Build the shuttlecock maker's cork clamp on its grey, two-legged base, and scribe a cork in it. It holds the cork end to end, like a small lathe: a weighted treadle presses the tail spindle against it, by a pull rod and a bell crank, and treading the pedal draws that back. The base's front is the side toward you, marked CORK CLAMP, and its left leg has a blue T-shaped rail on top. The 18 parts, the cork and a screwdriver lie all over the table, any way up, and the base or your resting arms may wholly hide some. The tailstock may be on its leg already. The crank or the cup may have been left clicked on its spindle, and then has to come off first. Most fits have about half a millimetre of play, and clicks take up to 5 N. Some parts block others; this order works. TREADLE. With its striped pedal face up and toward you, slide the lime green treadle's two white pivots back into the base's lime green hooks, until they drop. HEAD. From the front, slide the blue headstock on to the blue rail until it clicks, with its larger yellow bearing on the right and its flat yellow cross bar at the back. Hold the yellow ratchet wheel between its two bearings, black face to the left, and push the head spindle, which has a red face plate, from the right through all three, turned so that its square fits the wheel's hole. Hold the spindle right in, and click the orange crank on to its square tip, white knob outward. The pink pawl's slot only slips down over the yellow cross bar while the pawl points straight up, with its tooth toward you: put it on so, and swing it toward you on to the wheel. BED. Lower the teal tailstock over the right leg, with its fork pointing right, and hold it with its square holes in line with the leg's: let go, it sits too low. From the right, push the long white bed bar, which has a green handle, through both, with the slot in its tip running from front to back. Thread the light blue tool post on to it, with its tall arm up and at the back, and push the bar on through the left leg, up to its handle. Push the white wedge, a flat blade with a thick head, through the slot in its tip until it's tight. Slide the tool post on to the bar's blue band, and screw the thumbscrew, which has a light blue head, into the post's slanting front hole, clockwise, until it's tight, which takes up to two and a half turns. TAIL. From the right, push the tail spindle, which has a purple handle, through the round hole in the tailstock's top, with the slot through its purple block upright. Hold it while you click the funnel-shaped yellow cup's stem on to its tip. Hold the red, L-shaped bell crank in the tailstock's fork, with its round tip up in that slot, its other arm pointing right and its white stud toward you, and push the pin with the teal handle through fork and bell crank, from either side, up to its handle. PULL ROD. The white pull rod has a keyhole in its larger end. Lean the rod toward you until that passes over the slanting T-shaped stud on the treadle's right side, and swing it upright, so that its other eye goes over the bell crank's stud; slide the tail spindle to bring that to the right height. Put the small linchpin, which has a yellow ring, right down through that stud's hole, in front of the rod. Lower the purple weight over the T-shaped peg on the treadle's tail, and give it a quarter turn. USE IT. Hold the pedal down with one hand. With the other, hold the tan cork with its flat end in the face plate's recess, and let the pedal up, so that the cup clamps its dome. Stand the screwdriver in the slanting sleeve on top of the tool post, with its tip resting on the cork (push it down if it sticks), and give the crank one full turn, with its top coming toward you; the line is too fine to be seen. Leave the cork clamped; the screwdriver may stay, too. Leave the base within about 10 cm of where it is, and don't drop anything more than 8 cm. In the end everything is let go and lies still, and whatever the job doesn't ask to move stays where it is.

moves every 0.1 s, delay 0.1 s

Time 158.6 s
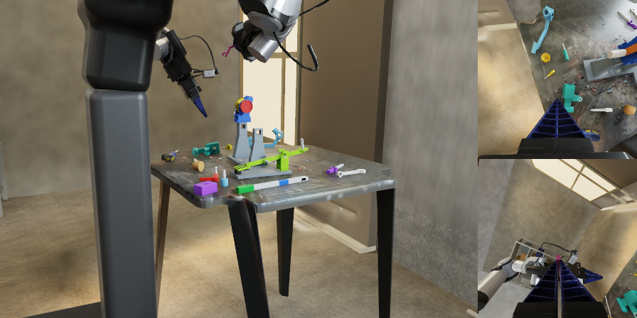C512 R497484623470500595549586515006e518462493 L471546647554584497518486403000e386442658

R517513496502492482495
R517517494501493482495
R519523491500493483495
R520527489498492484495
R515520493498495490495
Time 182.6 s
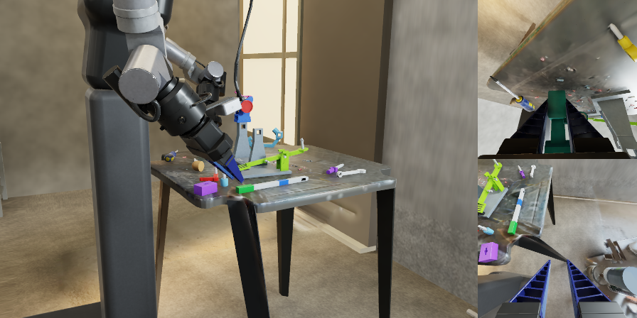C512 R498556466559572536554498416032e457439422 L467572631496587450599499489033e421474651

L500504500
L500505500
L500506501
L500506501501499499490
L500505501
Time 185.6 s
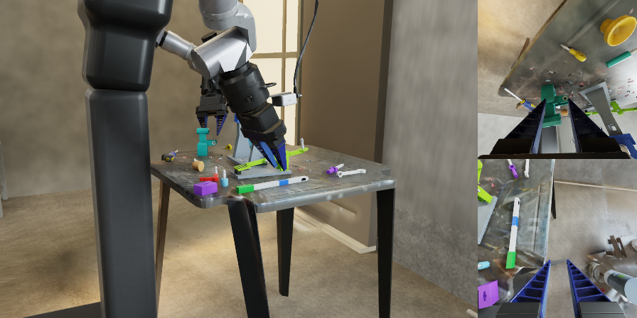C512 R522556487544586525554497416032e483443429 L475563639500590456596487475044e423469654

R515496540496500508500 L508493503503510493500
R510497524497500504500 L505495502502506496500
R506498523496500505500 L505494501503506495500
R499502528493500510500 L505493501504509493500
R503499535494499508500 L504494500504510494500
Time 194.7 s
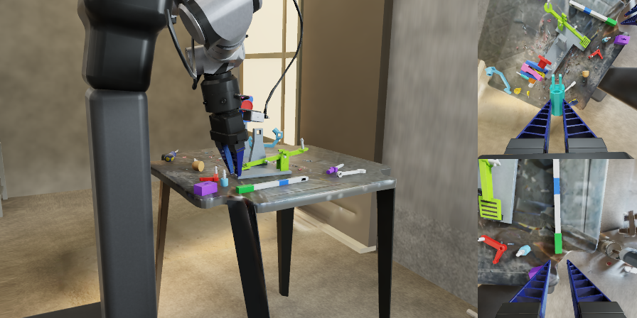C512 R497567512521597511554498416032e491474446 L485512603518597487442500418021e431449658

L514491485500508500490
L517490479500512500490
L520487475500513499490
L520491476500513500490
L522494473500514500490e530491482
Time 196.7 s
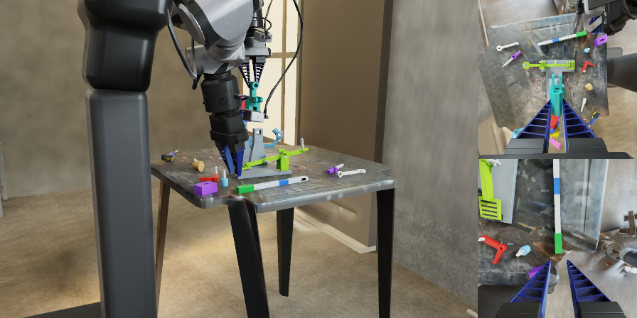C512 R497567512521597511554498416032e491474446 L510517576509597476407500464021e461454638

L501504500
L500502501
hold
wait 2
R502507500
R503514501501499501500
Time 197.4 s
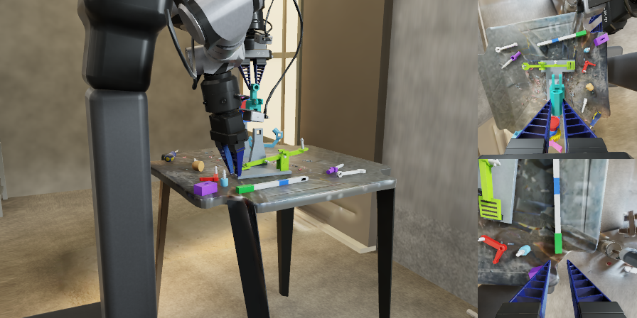C512 R497567512521597511554498416032e491474447 L510518576509597476406500466021e461454637

R504517501
R504514500
R502511500
R503509500
R502508500
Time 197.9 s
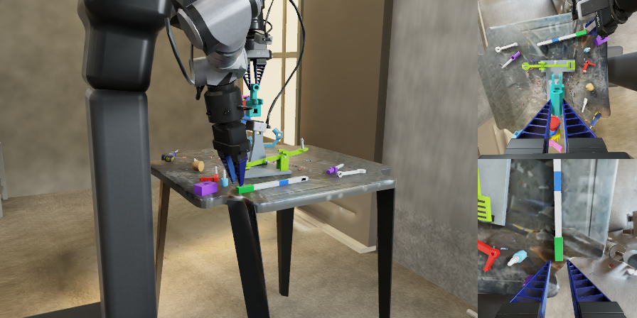C512 R498573513520597512554499416032e490476448 L510518576509597476406500466021e461454637

R502507500
R502507501
R502507501
R503506500
R502504500
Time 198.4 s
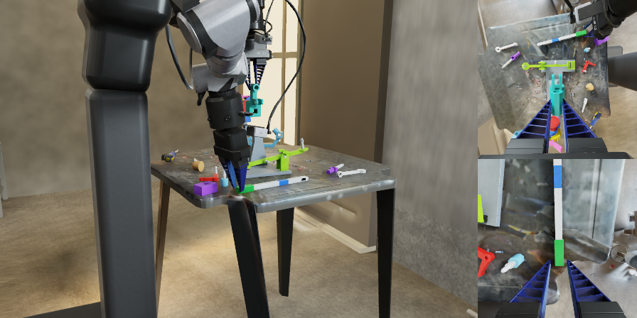C512 R499577513520597512554499416032e490478449 L510518576509597476406500466021e461454637

R501502500
hold
R501500500500500500468
R501500500500500500468
R501500500500500500481
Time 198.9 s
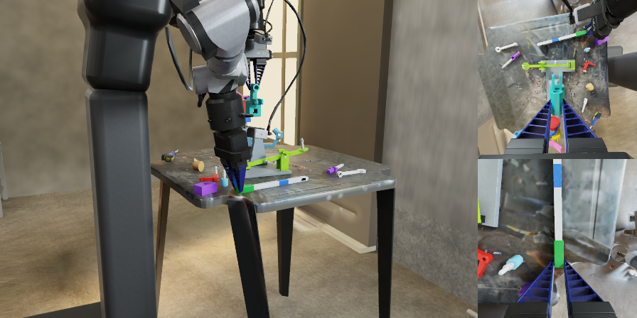C512 R499577513520597512554499416018e490478449 L510518576509597476406500466021e461454637

R501500500500500500485
R501500500500500500485
R501500500500500500485
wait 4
R500489499 L503505501
R500478499 L505510502
R501468503500496500490 L505512502
R502464503500492501490 L505512502
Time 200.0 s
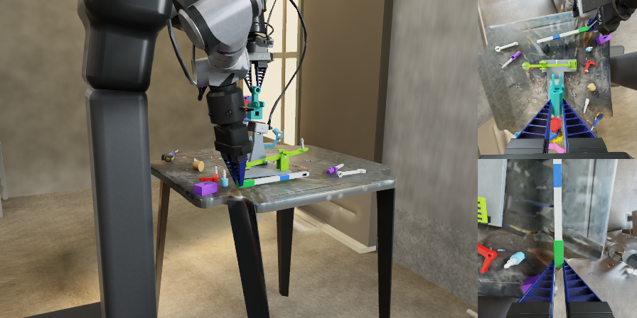C512 R499572512520597511555498417016e491475448 L512520577509597476406500466021e461455637

R503474503500494500490 L504508501
R507476502500490500490 L504509500
R508473500499484501490 L505511500
R516471501500482500490 L503508501
R515474502500481501490 L501502500
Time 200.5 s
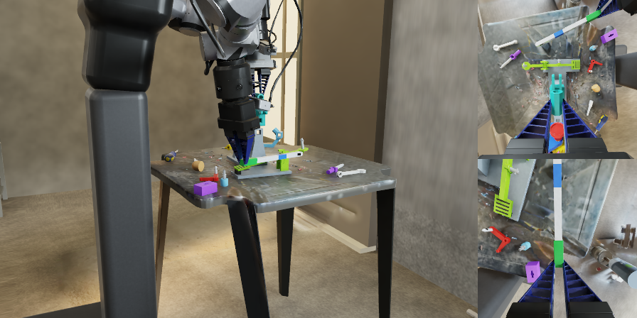C512 R502558512515598513571498430016e497464446 L514525577509597476406500466021e461457636

R518478501500481500490
R518480501500482500490e505480497
R519483499500482500490e503482497
R520484500500482500490
R520486499500483500490
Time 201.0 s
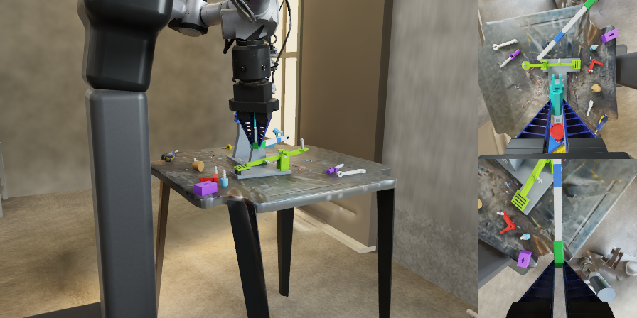C512 R510548512509598517590500456016e501452444 L514526577509597476406500466021e461458636

R521488500501483500490
R521490500501482500490
R521491501501482500490
R520494502502483500490
R520496502502483500490
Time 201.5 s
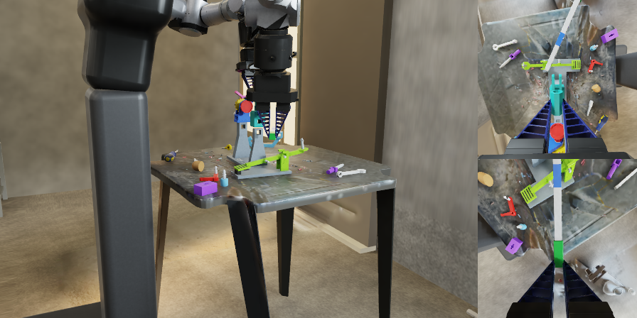C512 R520543511500598520600501493016e503445445 L514526577509597476406500466021e461458636

R520498503502483500490
R520501505502483499490
R518508507502483499490
R516512509502484500490
R509509506501491501490
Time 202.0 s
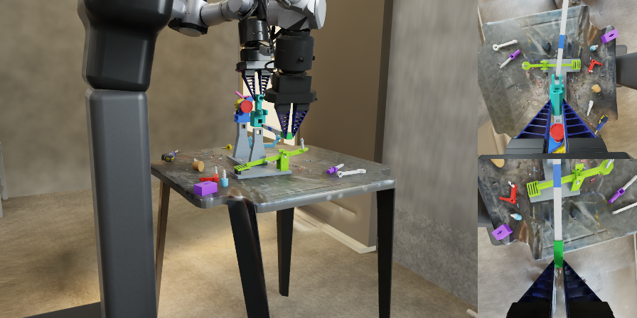C512 R530544514494597523596500526016e506447448 L514526577509597476406500466021e461458636

R506508506501496500490
R504510508501496500490
R503510508500496500490
R503507506
R502505505
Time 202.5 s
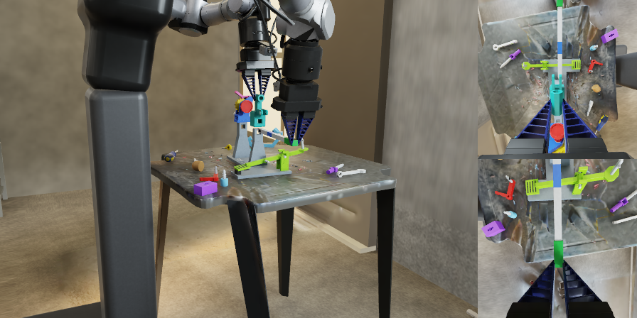C512 R533548518492597523594499535016e508451452 L514526577509597476406500466021e461458636

R502504504
R501504504
R501504504
R501504504
R501503504
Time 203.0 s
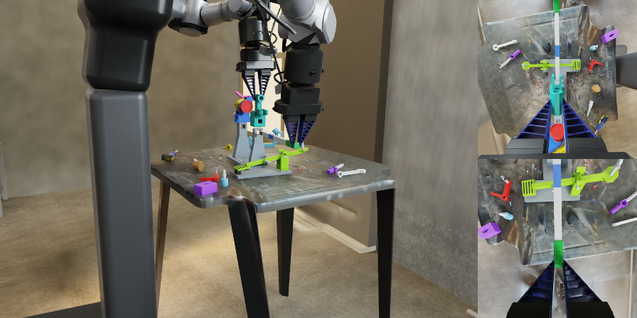C512 R535550520492597523594499535016e509454454 L514526577509597476406500466021e461458636

R500503503
R499501501
hold
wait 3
L500502500500501499490
L500504500
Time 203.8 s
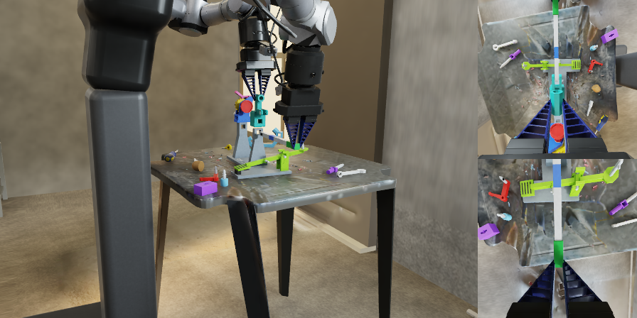C512 R535551521492597523594500535016e510454455 L514526577509597476406500466021e461458636

L499506501
L499507502
L499507502
L499506501
L499505501
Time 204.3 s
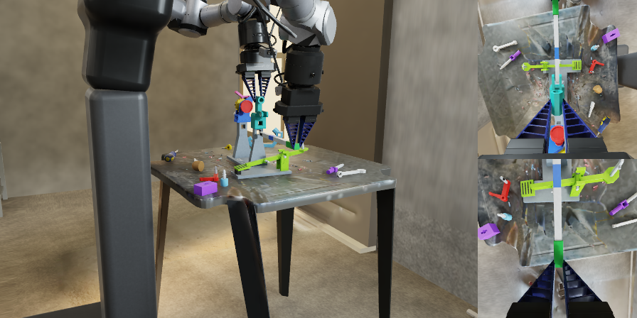C512 R535551521492597523594500535016e510454455 L514527577510596475406501466021e461458636

L499505501
L499505502
L499504502
L498504502
L498504502
L499504502
L499504502
L498504502
L498504502
L498504502
L499504502
L500501502
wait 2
L500504501
L500508501
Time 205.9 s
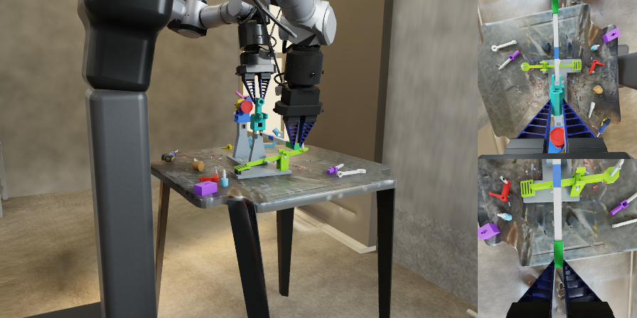C512 R535551521492597523594500535016e510454455 L514528577509596475406501467021e460459635

L500510501
L500508501
L500506500
L500506500
L500506500
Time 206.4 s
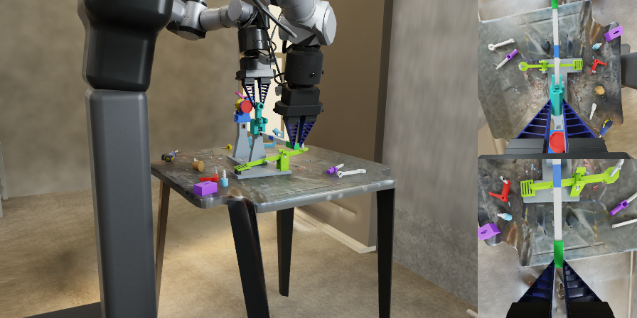C512 R535551521492597523594500535016e510454455 L514532577509597476406501466021e460461635

L500507500
L500506500
L500504500
L500502500
hold
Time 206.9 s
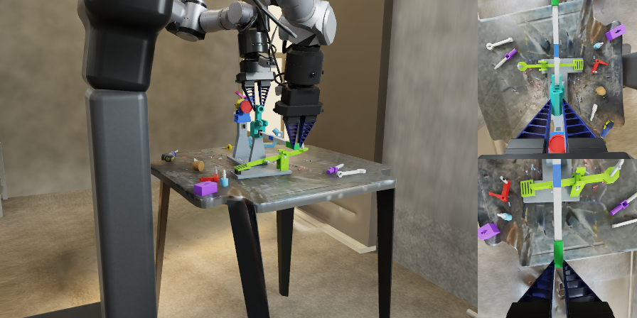C512 R535551521492597523594500535016e510454455 L514534577509597476406501466021e460462635

hold
R501501500501499500490
R501501500502499499490
hold
hold
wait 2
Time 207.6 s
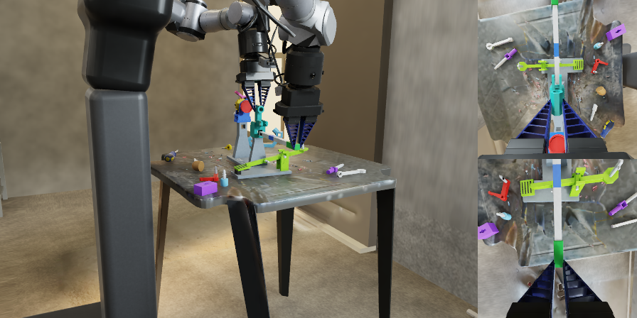C512 R535551520492597524593498536016e509454455 L514534577509597476406501466021e460462635

R499500503
R499500506
R498500507
R498500506
R497500505
R497500506
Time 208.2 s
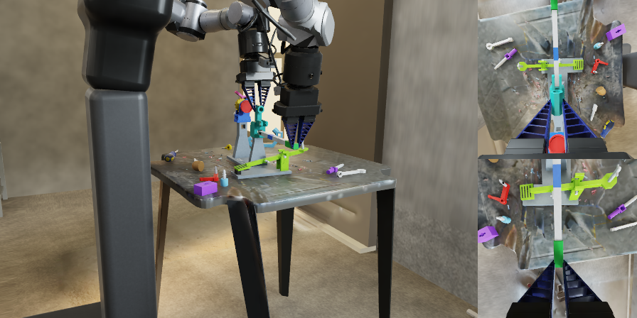C512 R534551523492597525593498536016e510455456 L514534577509597476406501466021e460462635

R498500504
hold
hold
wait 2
R499500503
R498500505
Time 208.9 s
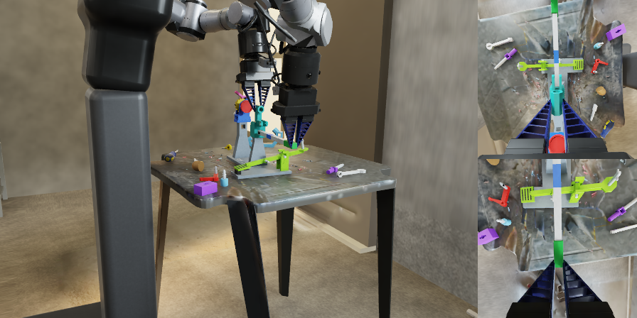C512 R534551525492597525593498536016e510456457 L514534577509597476406501466021e460462635

R497500507
R496500508
R496500510
R496499511
R498499507
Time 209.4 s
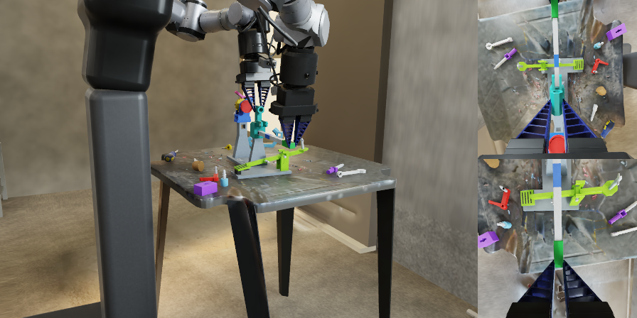C512 R533551527492597524593498536016e511457458 L514534577509597476406501466021e460462635

R499499504
R499500502
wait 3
R498500503
R498500506
R498500506
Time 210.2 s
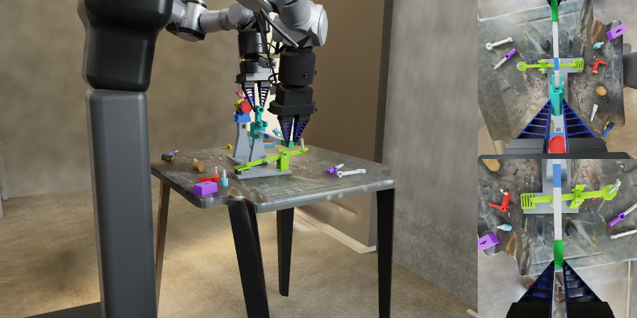C512 R532551529493597524593498536016e511457459 L514534577509597476406501466021e460462635

R497500506
R497500507
R498499506
R499499503
hold
